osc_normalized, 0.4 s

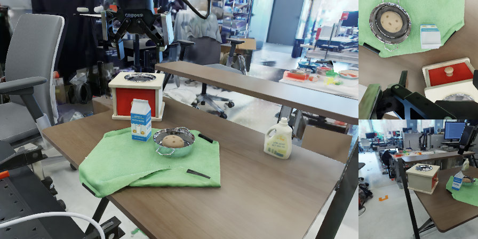R 581 115 200, 15 9 -98, -52 85 0, 89. Camera 245 -346 311, 65 64 -41, 71 -70 4

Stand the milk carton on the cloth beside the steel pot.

done
